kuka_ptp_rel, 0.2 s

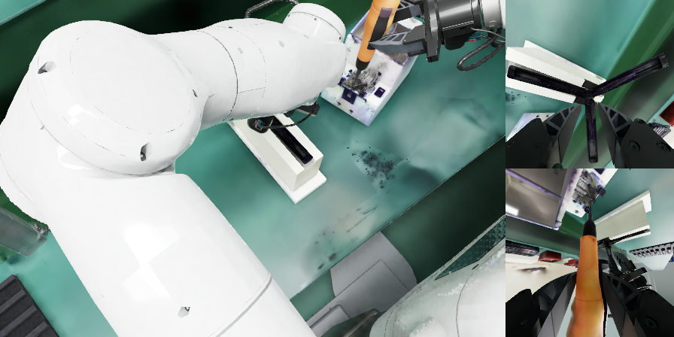R joints 17 15 -43 -115 -124 -4 -29, 383 -260 250, 59 64 -50, -74 67 -1, 35. L joints -16 -88 38 -93 53 -37 -33, 429 -70 165, 35 -8 -93, 84 47 27, 37. Camera 107 203 860, 31 -24 -92, -61 -79 0

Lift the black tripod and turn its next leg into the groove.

R: PTP_REL {A1 -0.01, A2 0.12, A3 0.08, A4 -0.05, A5 -0.05, A6 -0.06, A7 -0.09}
R: GRIP(0.0)
L: PTP_REL {A1 -0.43, A2 3.69, A3 0.28, A4 -2.31, A5 2.75, A6 2.25, A7 2.41}
L: GRIP(38.0)
